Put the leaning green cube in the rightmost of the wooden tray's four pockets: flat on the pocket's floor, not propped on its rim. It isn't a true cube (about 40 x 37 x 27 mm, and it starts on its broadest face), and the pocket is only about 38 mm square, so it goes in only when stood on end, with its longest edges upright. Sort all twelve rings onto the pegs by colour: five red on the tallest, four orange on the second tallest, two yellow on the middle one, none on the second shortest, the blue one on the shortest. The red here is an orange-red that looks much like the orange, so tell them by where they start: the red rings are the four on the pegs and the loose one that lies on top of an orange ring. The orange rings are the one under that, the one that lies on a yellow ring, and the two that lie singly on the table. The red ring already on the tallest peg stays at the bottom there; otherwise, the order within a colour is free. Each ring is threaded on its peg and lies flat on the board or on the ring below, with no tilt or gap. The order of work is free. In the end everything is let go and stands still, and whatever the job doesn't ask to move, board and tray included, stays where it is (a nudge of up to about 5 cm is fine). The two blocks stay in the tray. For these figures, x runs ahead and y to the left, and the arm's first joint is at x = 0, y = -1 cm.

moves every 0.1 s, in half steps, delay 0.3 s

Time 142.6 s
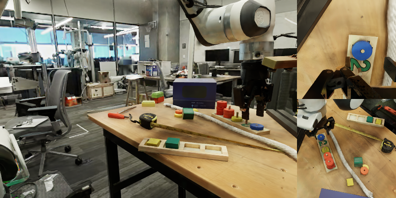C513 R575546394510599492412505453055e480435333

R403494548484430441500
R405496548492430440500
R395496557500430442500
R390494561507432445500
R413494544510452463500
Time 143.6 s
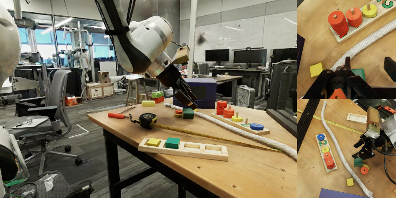C513 R540543419571569512488528405055e457424332

R493514510506498498500
R499510508506500498500
R501508508
R501508508
R501508508
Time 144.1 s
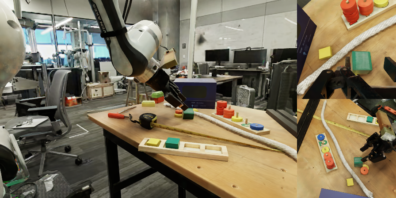C513 R534544422573567517495530405055e455424332

R499508508
R499506508
R501504508
R503500508
R502498506
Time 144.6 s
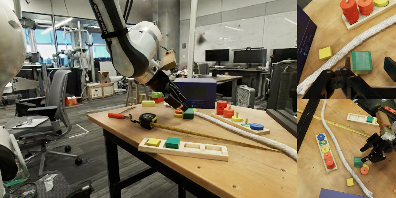C513 R534545422573566518495532405055e455424333

R502498506
R502498504
hold
hold
hold
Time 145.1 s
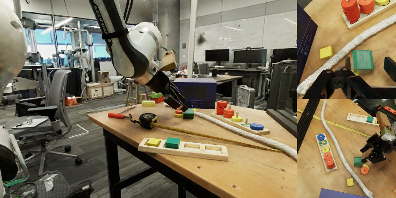C513 R534545423573566519495533406055e455424334

hold
R506518506502500502500
R513536511
R515542513
R515542513
R513532513
R511522511
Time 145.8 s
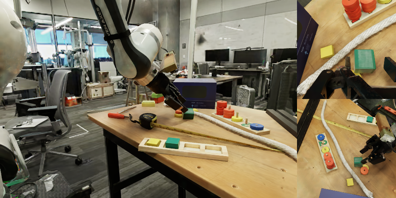C513 R534547424573566519495533406055e456425335

R508510507
R506504504
R504500500
R504498498
R504500498502500502460
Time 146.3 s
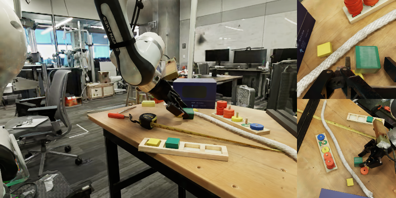C513 R536553426573566519495533406055e457428340

R504500498502500502460
R504500498502500502460
R502500498502500502460
R500474498500502502464
R498448496500504504464
